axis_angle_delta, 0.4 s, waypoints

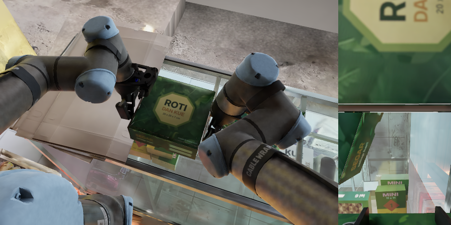R 386 0 113, 0 20 -98, -100 1 0, 88. L 385 229 116, 0 -21 -98, -100 0 0, 87. Camera 5 -2 811, 49 17 -86, 32 -95 0

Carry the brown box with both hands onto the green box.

right position: 0.7 -2.9 0.1; rotation: 0.17 -0.01 -0.99 3.0
left position: 1.9 -3.1 0.1; rotation: -0.17 0.02 -0.99 3.0; gripper: 8.8
